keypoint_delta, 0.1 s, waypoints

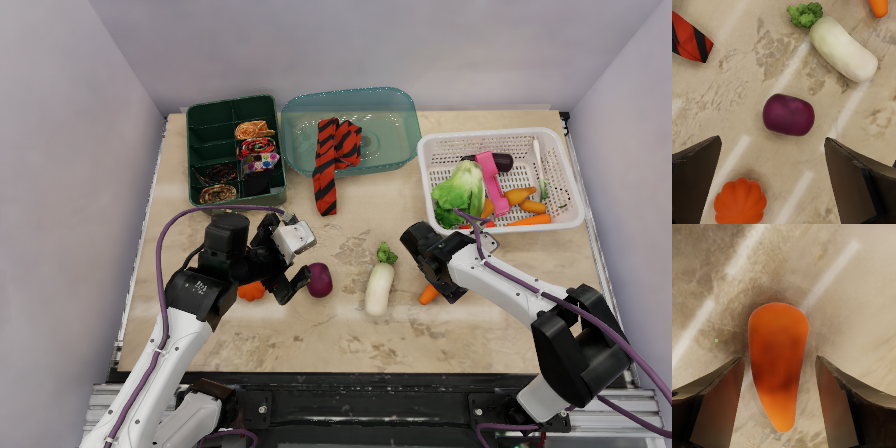R 235 894 227, 43 87 23, 60 -9 -80, 60. L -95 737 226, 66 63 41, 53 0 -85, 85. Camera 921, -2 92 38, 100 2 0

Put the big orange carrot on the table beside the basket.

R501450494499500503503499495 L500499501502500495498502503
